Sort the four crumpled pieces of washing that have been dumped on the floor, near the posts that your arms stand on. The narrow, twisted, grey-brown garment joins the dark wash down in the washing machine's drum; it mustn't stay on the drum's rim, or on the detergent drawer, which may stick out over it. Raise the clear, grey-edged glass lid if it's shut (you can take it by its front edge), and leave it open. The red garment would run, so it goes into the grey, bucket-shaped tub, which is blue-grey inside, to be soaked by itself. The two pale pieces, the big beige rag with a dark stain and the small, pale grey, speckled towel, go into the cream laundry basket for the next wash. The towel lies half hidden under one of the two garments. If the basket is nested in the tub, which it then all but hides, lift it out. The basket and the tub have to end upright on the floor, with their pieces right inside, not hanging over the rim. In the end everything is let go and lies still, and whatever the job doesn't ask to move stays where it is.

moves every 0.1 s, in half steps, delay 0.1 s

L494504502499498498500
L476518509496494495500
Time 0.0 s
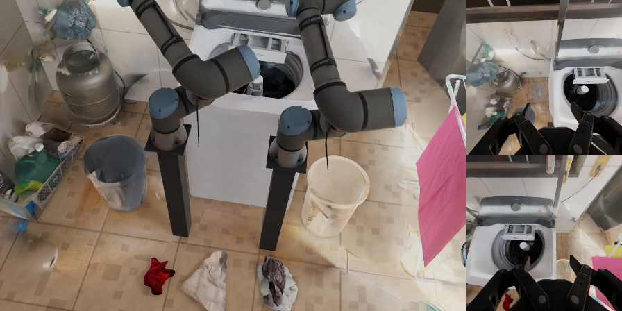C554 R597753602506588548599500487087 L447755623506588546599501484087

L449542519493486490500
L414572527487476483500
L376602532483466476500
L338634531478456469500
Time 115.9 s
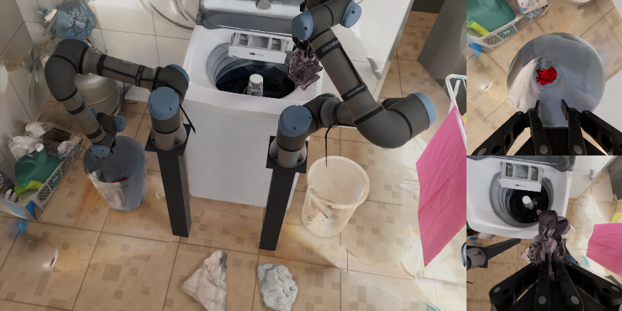C554 R580770559502600507600498496009 L353960580506600501575495566050

hold
hold
hold
hold
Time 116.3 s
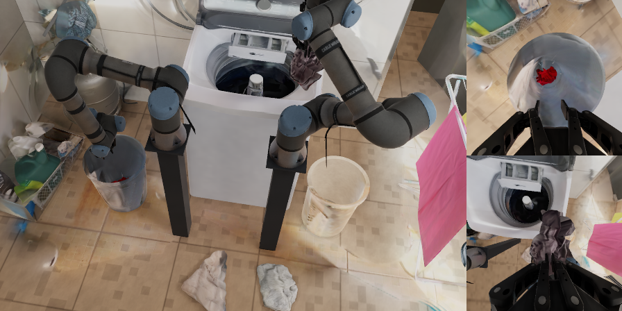C554 R580770559502600507600498496009 L353960580506600501575495566050

hold
hold
hold
hold
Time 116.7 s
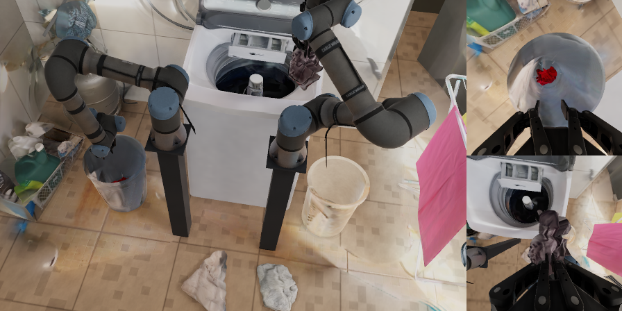C554 R580770559502600507600498496009 L353960580506600501575495566050

hold
hold
hold
hold
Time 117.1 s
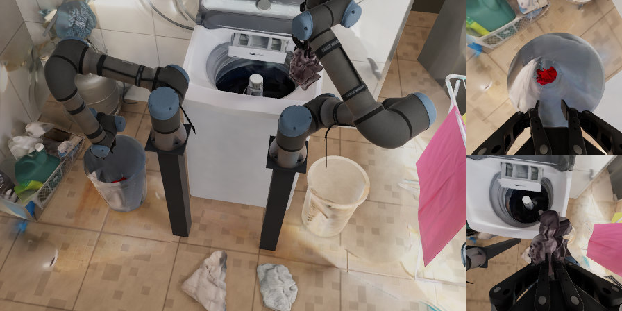C554 R580770559502600507600498496009 L353960580506600501575495566050

hold
hold
hold
hold
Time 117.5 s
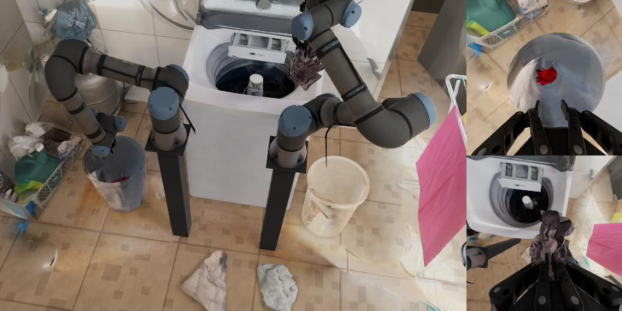C554 R580770559502600507600498496009 L353960580506600501575495566050

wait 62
R495502504
R483506520500496500491
R466514541498492501491
R443528569498484499491
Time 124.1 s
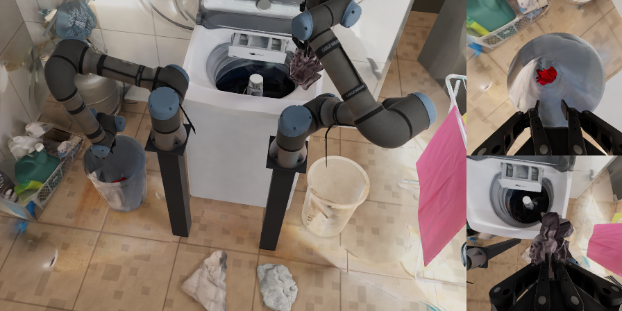C554 R579770559502600508600499496009 L353960580506600501575495566050

R420544596496478499491
R400564621496470499491
R381586643496464499491
R369612657493460498491
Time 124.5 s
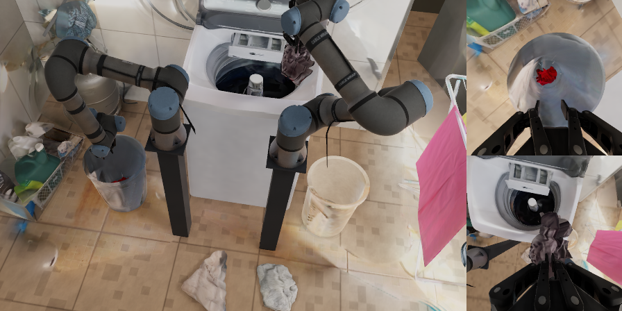C554 R571774570501600507600498504009 L353960580506600501575495566050

R359638666493454498491
R391616627496464499491
R389638626494462500491
R388662622494458500491
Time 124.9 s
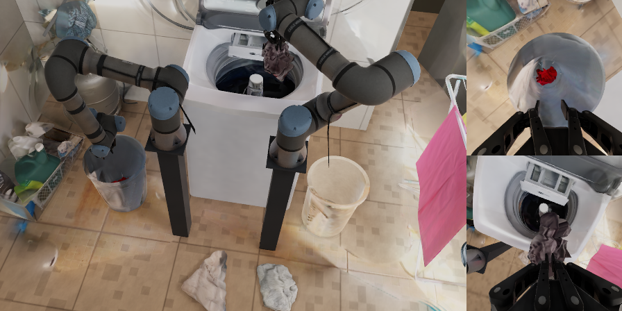C554 R555787588501600505598498521009 L353960580506600501575495566050

R381694626494452500491
R408662598494460500491
R410684591494458500491
R415704581494456500491
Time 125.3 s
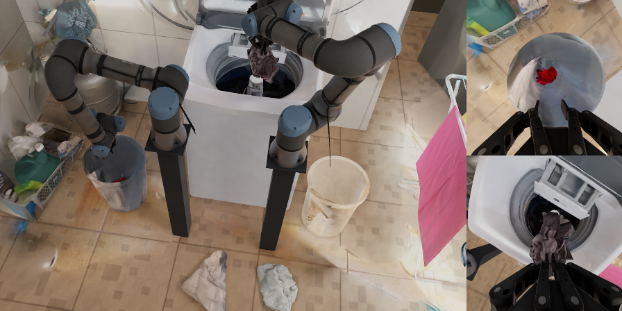C554 R542807603500600503593499538009 L353960580506600501575495566050

R418732576494450502491
R439690555496460501491
R446702543494458502491
R456708527494458502491
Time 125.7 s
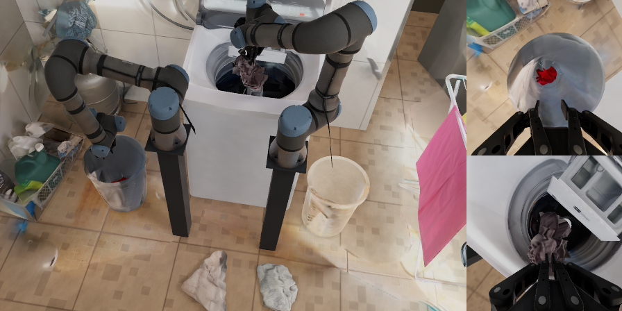C554 R532831613500600501584500554009 L353960580506600501575495566050

R463724517494454502491
R472730504494454502491
R481724493494454502491
R492706481494458502491
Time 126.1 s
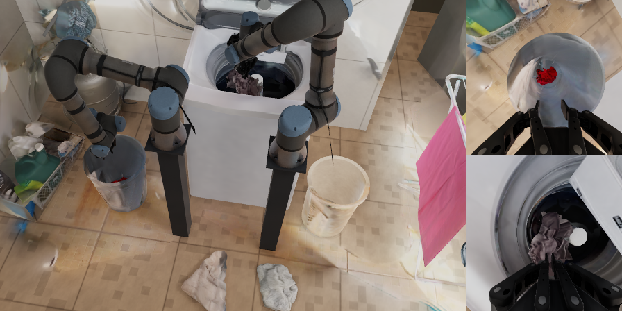C554 R527856616499600498573502568009 L353960580506600501575495566050

R498682473496462501491
R504654470496468501491
R506622471496474501491
R508588477496480501491
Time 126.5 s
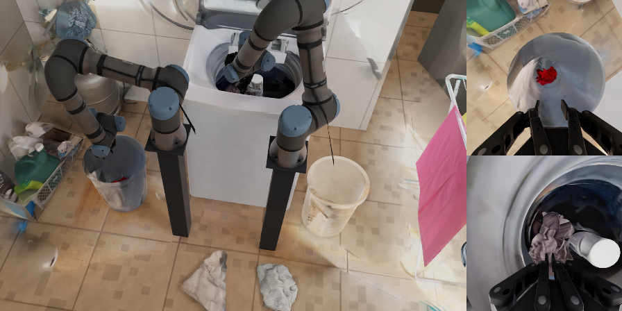C554 R526879614499600497561504579009 L353960580506600501575495566050

R506556484498488501491
R505532488498492501491
R504518493
R502510493
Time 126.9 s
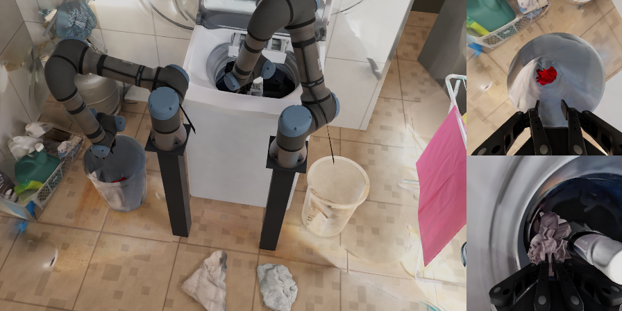C554 R527887612498600496556505583009 L353960580506600501575495566050

R503506495
R501504496
R501502496
hold
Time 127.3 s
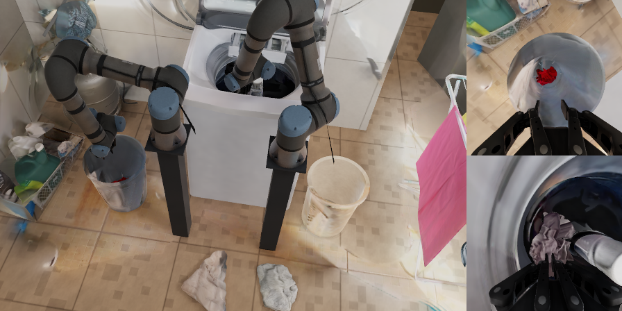C554 R527887611498600495555505583009 L353960580506600501575495566050

hold
hold
R500500500500500500540
R501500502500500500540
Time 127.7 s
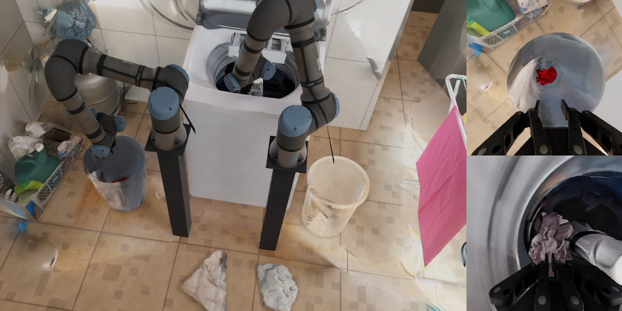C554 R527888611498600495555505583009 L353960580506600501575495566050

R501500502500500500540
R501500502500500500540
R501500502500500500527
R501500502500500500511
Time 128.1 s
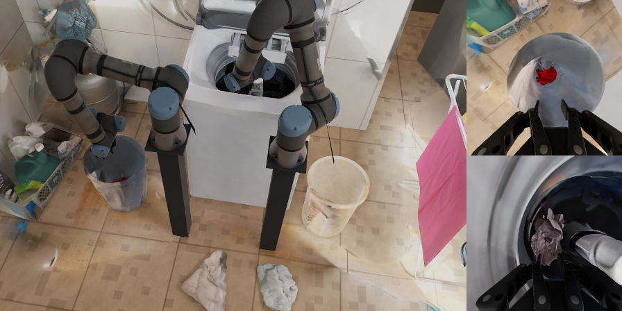C554 R527888611498600495555505583044 L353960580506600501575495566050

hold
hold
hold
hold
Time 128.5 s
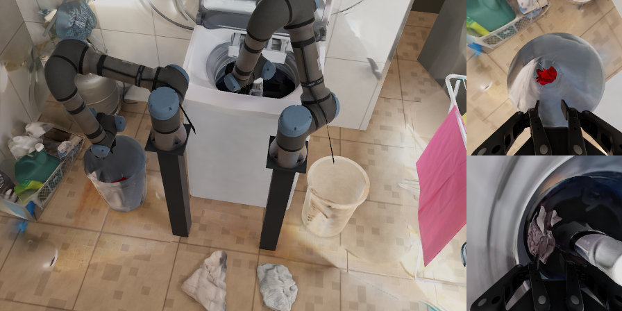C554 R527888611498600495555505583049 L353960580506600501575495566050

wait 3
R497472505502506499500
R493444512502514499500
R491400519504522499500
R491364526504530499500
R494338523503534497500
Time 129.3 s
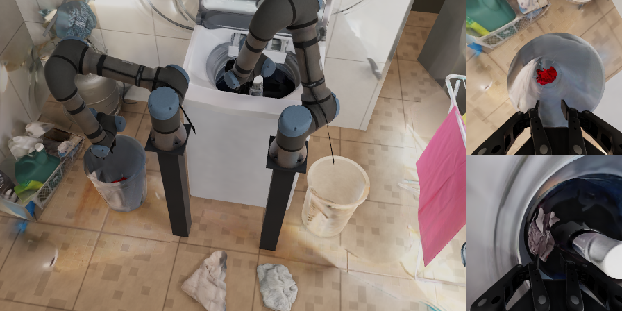C554 R527882612499600496559504581049 L353960580506600501575495566050

R499322519503536497500
R502360514504528499500
R508356506504530499500
R515352500504530499500
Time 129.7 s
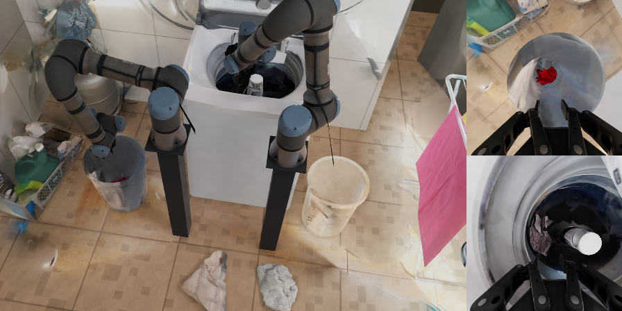C554 R526863615499600497569503572049 L353960580506600501575495566050

R522338489504534499500
R528326483506536498500
R538322474504534499500
R533364478504526499500
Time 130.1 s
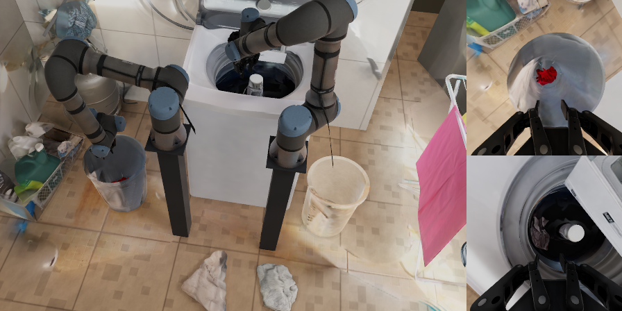C554 R529845614500600499578501562049 L353960580506600501575495566050

R540364472502524501500
R554368465501518504500
R571360458498514507500
R590360451496504514500
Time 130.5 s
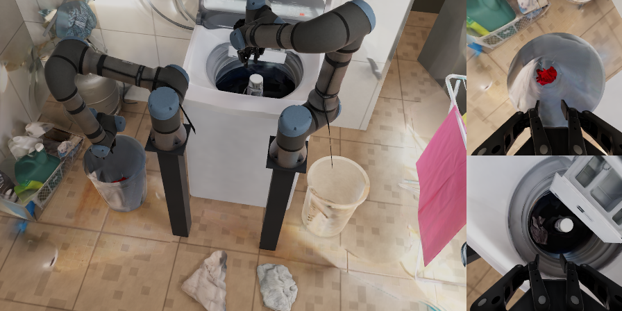C554 R534828611499600500584501554049 L353960580506600501575495566050

R605362445495496518500
R585396454496494516500
R589402449495486520500
R594402443497482524500
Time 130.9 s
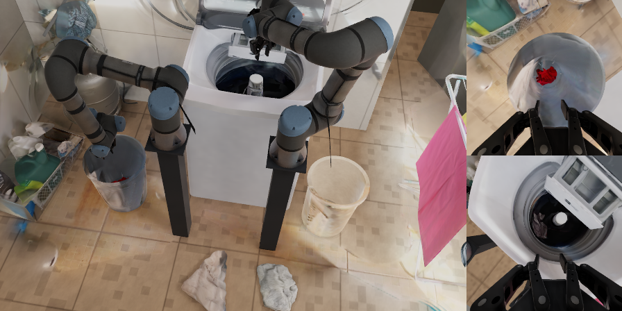C554 R545812605493600498584507553049 L353960580506600501575495566050

R601396431500476527500
R606388419503474532500
R604382407508472533500
R578410425508478527500
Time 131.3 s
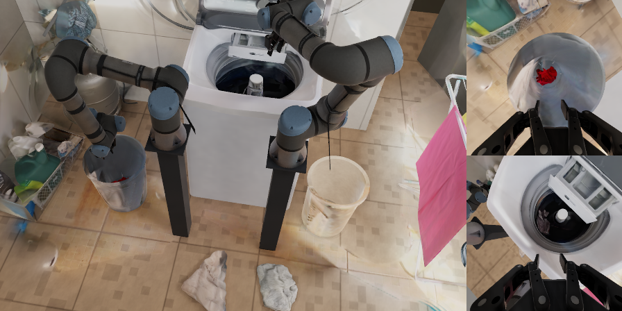C554 R556801598483598496578516561049 L353960580506600501575495566050

R574408418510478528500
R567406410514476527538
R568396397519474530538
R561388382524472533538
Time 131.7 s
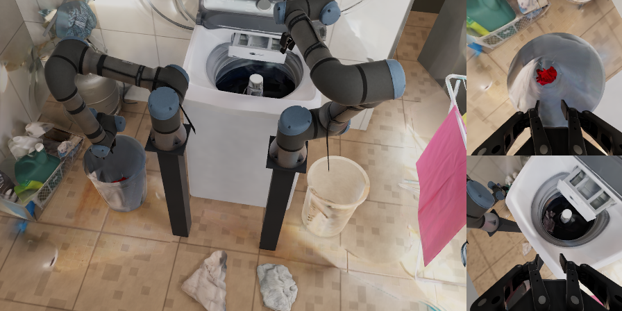C554 R566789588472596497569523569050 L353960580506600501575495566050

R557384373530472533537
R539412399524480526521
R525438430518486518505
R513464459511492509500
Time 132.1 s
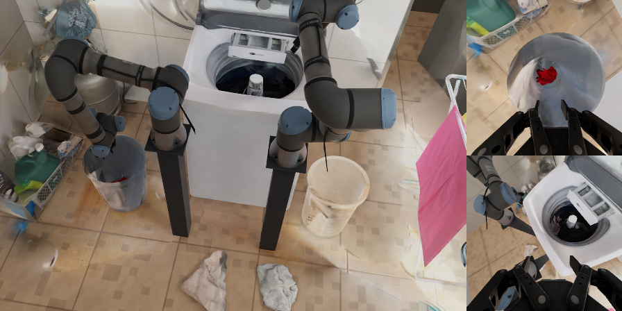C554 R573776574459591503558524578087 L353960580506600501575495566050

R506482479506496505500
R502490491
R501496496
hold
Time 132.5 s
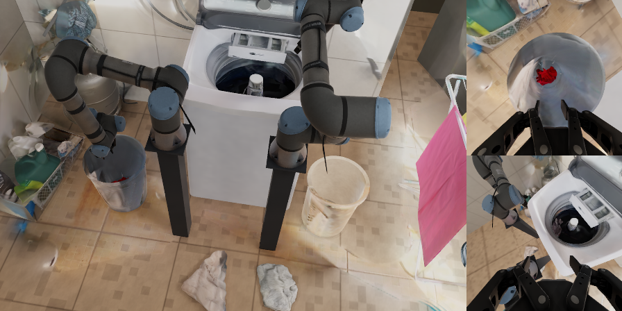C554 R574773570457590505555523580087 L353960580506600501575495566050

hold
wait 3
R505508503
R524526503499502498500
R554556505499504496500
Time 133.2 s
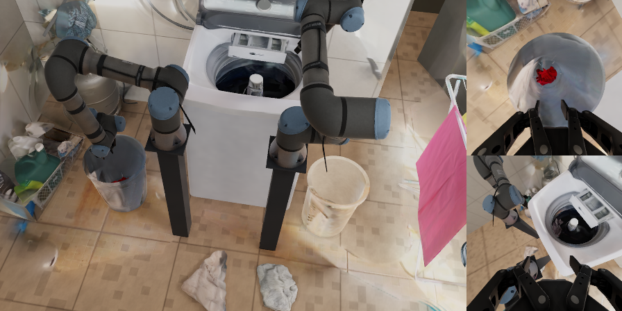C554 R574773570456590505555522580087 L353960580506600501575495566050

R590594501498506492500
R624630489495508491500
R655664467493510492500
R675692435491510492500
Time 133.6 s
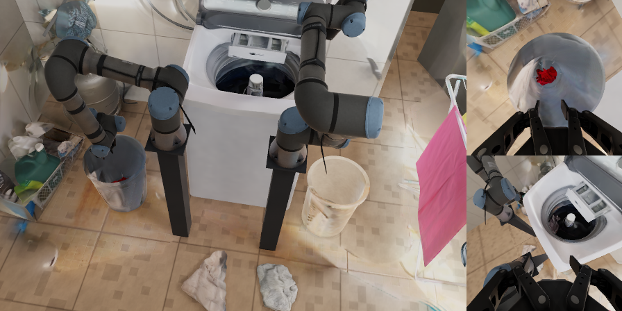C554 R583782570459591505558522579087 L353960580506600501575495566050

R638656439492508494500
R641670405491508496500
R633682370490508501500
R602646387492508502500
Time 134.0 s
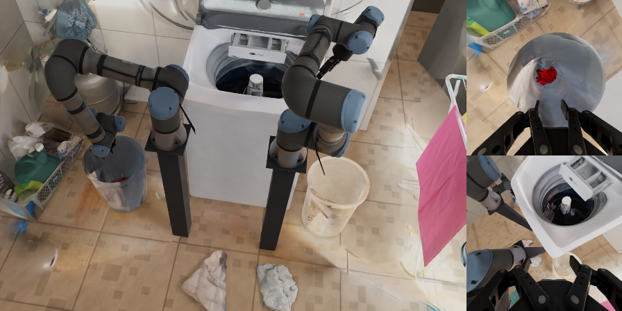C554 R602803563462592504561522576087 L353960580506600501575495566050

R596662351491508505500
R575670322492508509500
R554636349494506508500
R532646324495506510500
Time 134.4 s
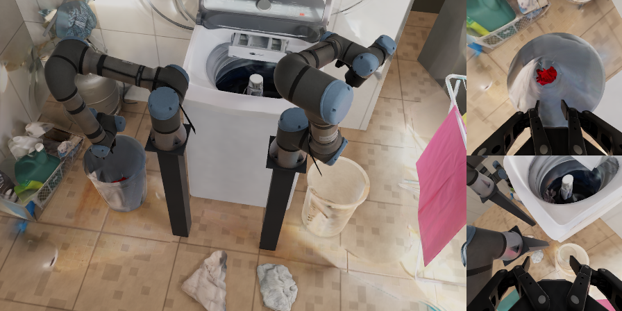C554 R615822547461592502564526573087 L353960580506600501575495566050

R505646311496506514500
R481648299498508515500
R456640300499508519500
R439622320501506518500
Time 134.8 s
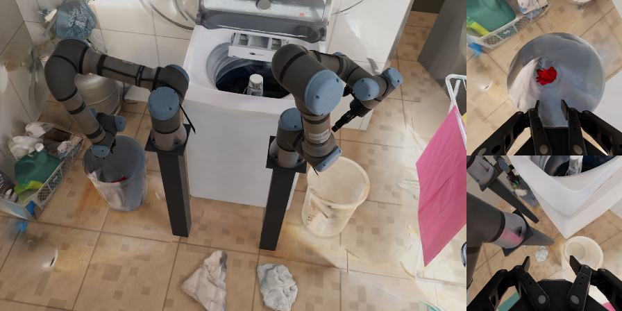C554 R618840525456590501564530570087 L353960580506600501575495566050

R432598353503506516500
R440570393503504512500
R455546432502502508500
R472526460
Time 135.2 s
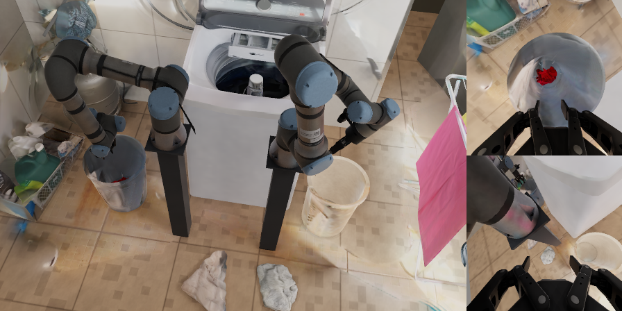C554 R611852506451587503564534569087 L353960580506600501575495566050

R484514480
R491508490
R494504495
R497502497
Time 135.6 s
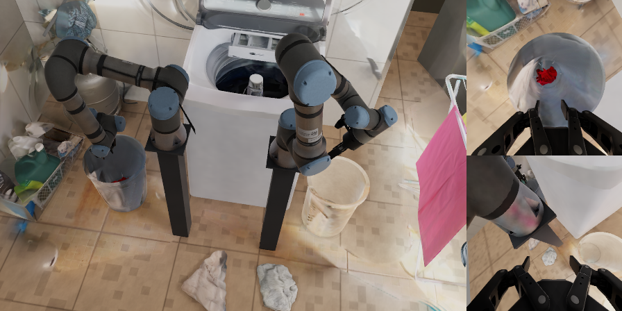C554 R609855503449586503564535569087 L353960580506600501575495566050

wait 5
R504502499
R512510490502502499500
R523524479506504498500
R539542462509508495500
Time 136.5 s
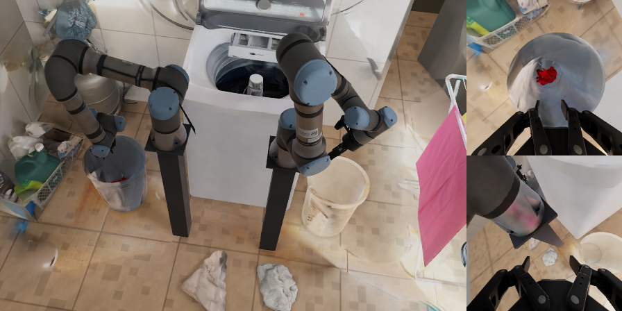C554 R608855502449586504564535569087 L353960580506600501575495566050

R549562440511510495500
R554584415512512492500
R551608389514514492500
R541630363516516489500
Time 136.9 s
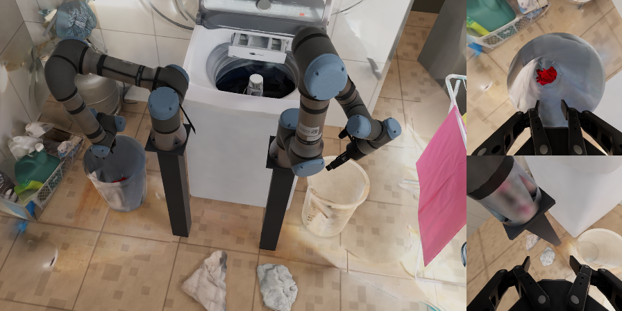C554 R613862496451587509567531568087 L353960580506600501575495566050

R521652342515518487500
R492672323514518485500
R456688315514518485500
R454648357511514488500
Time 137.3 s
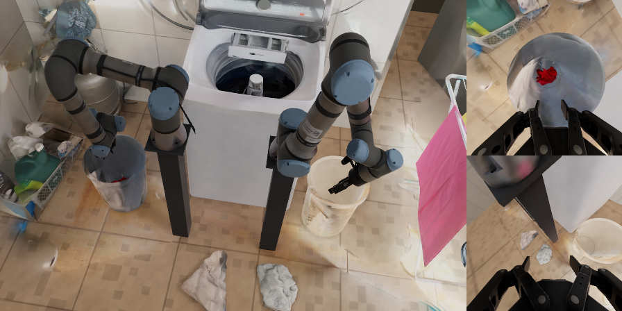C554 R617879478456588518573523565087 L353960580506600501575495566050

R424658362511514488500
R395664370511516488500
R362680376511516486500
R381644406507514490500
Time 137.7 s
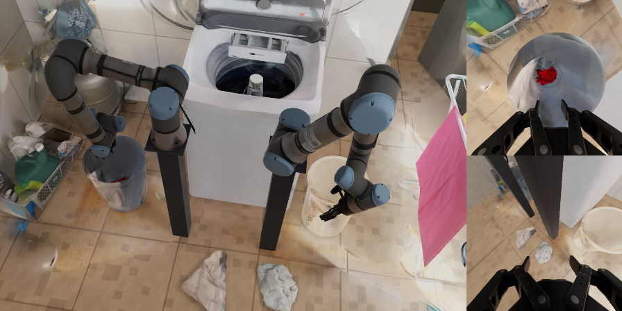C554 R609899460461589525578516561087 L353960580506600501575495566050

R361648422507512490500
R348646442505512490500
R334650461505512490500
R329646479505512490500
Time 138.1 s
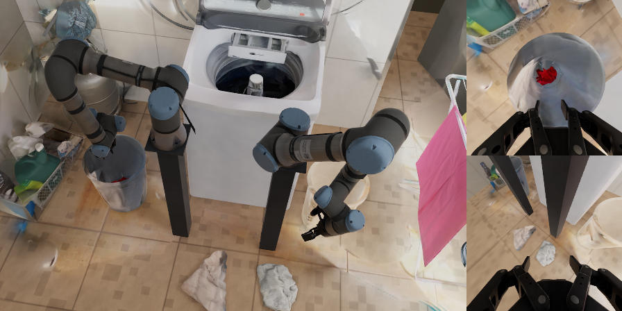C554 R592917449467589530582511557087 L353960580506600501575495566050

R341630496504512491500
R365606508504510493500
R400578513502508493500
R436550510501504496500
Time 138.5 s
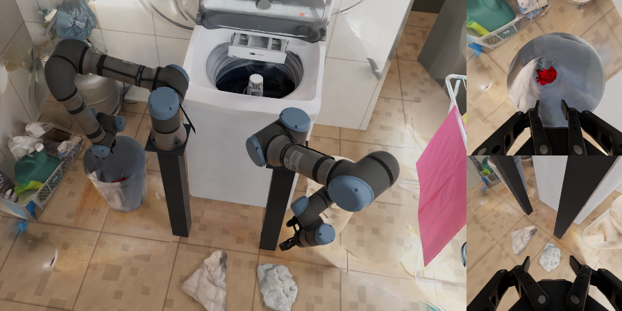C554 R573933448472590534585507553087 L353960580506600501575495566050

R464530506
R482516503
R494508500
R498504499
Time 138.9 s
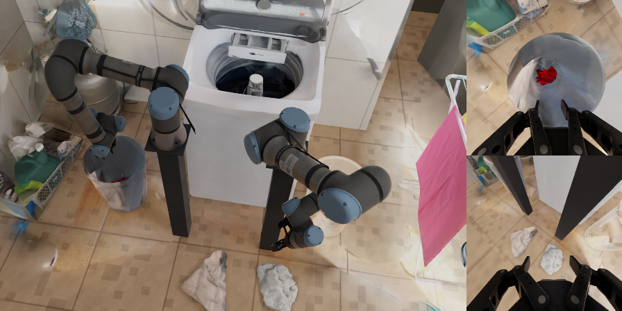C554 R567937449474590534585505552087 L353960580506600501575495566050

hold
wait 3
R501504496
R502518485
R501542468499502496500
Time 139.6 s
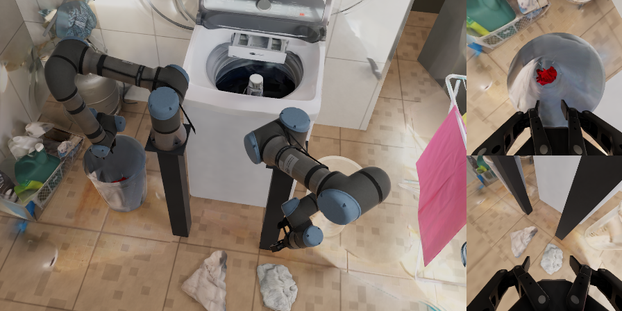C554 R567938449474590534585505552087 L353960580506600501575495566050

R499570448498502494500
R495600426497502490500
R489630405497502488500
R478656388496502487500
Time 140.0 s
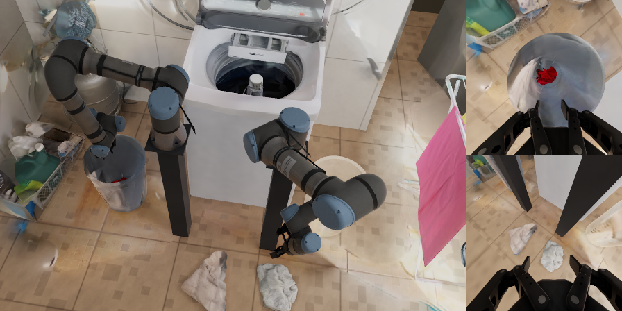C554 R567945443476591533586504551087 L353960580506600501575495566050

R464680375494502487500
R446698366492502486500
R427714363492502486500
R437666398493500490500
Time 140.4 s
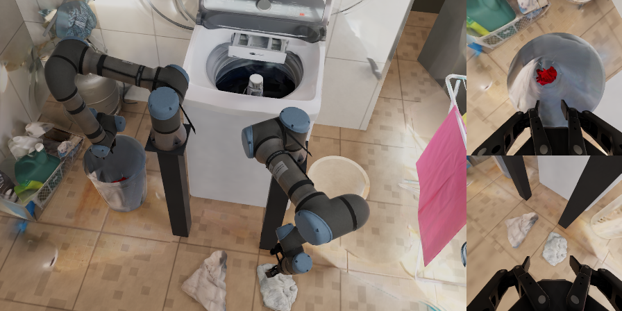C554 R563966428482593531586500550087 L353960580506600501575495566050

R421672400493500490500
R404680407491500490500
R381698407488500489500
R360710412486502489500
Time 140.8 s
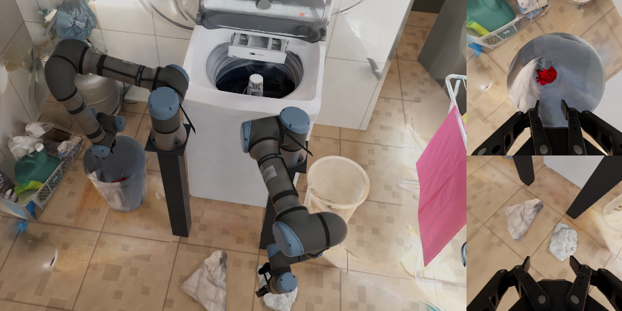C554 R554988415486595528586498550087 L353960580506600501575495566050

R384664438490502493500
R375662451490502495500
R367658464490500495500
R353662476488500495500
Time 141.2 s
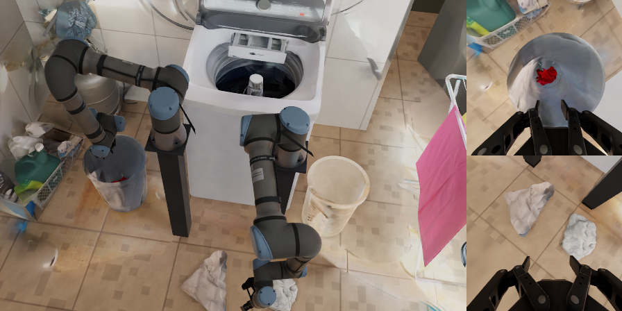C554 R539999406490597523587497550087 L353960580506600501575495566050

R344662487489500497500
R346654501489500497500
R354638513489500499500
R369620523491500498500
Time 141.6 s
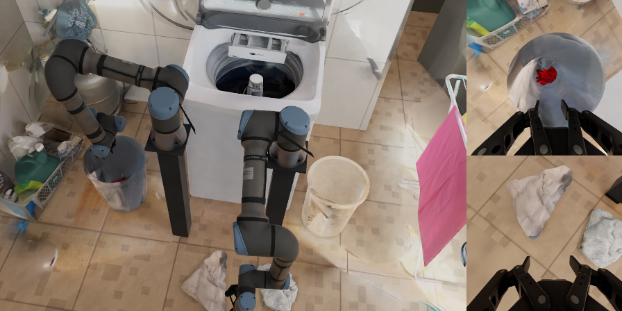C554 R521999403492598518587498550087 L353960580506600501575495566050

R389598528492500500500
R410576528494500500500
R436554523
R459534516
